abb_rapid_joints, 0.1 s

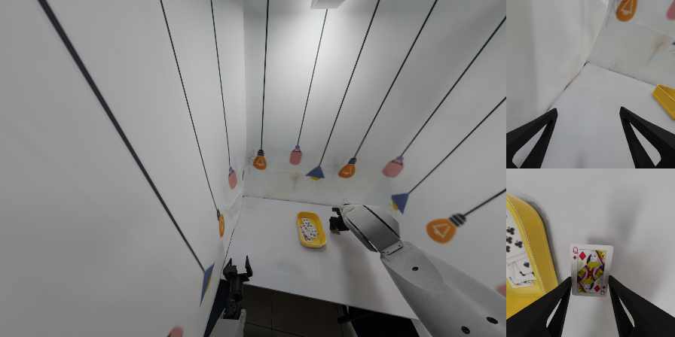R joints -60 -13 45 -22 -25 -37 30, 648 -479 75, 7 1 -100, -11 -99 -1, 54. L joints -23 2 -12 -85 16 -22 -6, 453 133 111, 99 0 -15, 4 -96 27, 90. Torso joints -94. Base. Camera 153 60 952, 79 0 -61, 0 -100 0
T_ROB_R: MoveAbsJ [-59.8,-13.0,44.7,-21.5,-24.8,-37.4,30.2], vmax, fine, tool0;
T_ROB_R: g_MoveTo 54.2;
T_ROB_L: MoveAbsJ [-22.9,2.0,-12.0,-85.3,15.7,-21.6,-6.3], vmax, fine, tool0;
T_ROB_L: g_MoveTo 89.6;
Set_torso [-93.8];
Set_base [0.0,0.0,0.0];

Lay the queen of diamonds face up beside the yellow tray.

T_ROB_R: MoveAbsJ [-56.7,-14.6,44.0,-17.2,-25.8,-39.0,28.4], vmax, fine, tool0;
T_ROB_R: g_MoveTo 51.1;
T_ROB_L: MoveAbsJ [-22.7,1.9,-12.0,-84.4,15.8,-22.1,-6.1], vmax, fine, tool0;
T_ROB_L: g_MoveTo 89.4;
